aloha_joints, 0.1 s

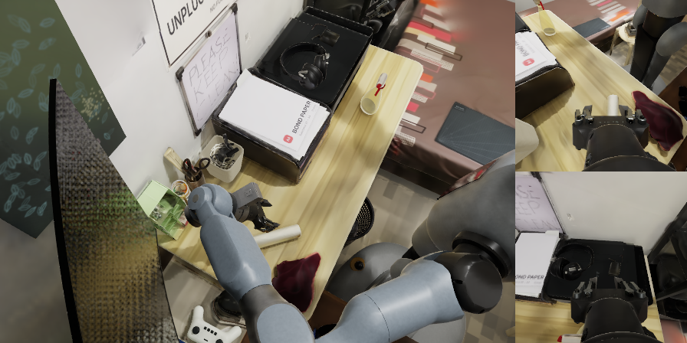R joints -95 -59 32 75 125 -21 -31, 671 -348 345, 55 26 -79, 43 -90 0, 40. L joints 126 21 -80 -87 -40 -16 76, 397 295 155, -17 -54 -83, -94 35 -3, 63. Camera 145 566 1141, 35 -30 -89, -65 -76 -1
[2.207, 0.362, -1.395, -1.522, -0.700, -0.274, 1.329, 0.61, -1.664, -1.035, 0.559, 1.316, 2.183, -0.375, -0.550, 0.39]

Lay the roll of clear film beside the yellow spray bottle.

[2.269, 0.405, -1.371, -1.345, -0.658, -0.449, 1.382, 0.62, -1.664, -1.038, 0.556, 1.316, 2.186, -0.372, -0.551, 0.40]
